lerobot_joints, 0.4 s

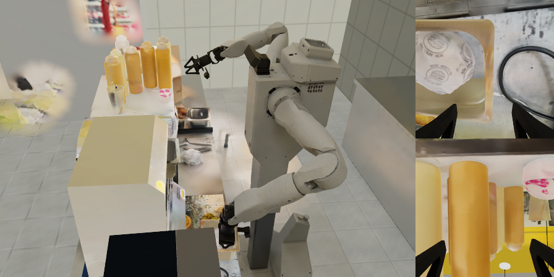R joints -63 -120 59 143 65 15 26, 429 -412 594, 91 1 -42, -1 100 2, 84. L joints 34 99 -75 -112 -84 -43 3, 334 507 167, 8 -15 -98, 13 98 -14, 55. Camera 529 1580 1467, -9 -82 -56, -99 11 0
{"right_j1.pos": -63.0, "right_j2.pos": -119.5, "right_j3.pos": 58.7, "right_j4.pos": 142.8, "right_j5.pos": 65.0, "right_j6.pos": 15.4, "right_j7.pos": 26.1, "right_grip.pos": 94, "left_j1.pos": 34.1, "left_j2.pos": 98.9, "left_j3.pos": -74.5, "left_j4.pos": -111.6, "left_j5.pos": -83.9, "left_j6.pos": -42.7, "left_j7.pos": 3.1, "left_grip.pos": 61}

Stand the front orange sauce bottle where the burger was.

{"right_j1.pos": -63.8, "right_j2.pos": -121.2, "right_j3.pos": 59.6, "right_j4.pos": 141.4, "right_j5.pos": 67.3, "right_j6.pos": 13.8, "right_j7.pos": 23.2, "right_grip.pos": 100, "left_j1.pos": 34.1, "left_j2.pos": 98.9, "left_j3.pos": -74.5, "left_j4.pos": -111.6, "left_j5.pos": -83.9, "left_j6.pos": -42.7, "left_j7.pos": 3.1, "left_grip.pos": 63}
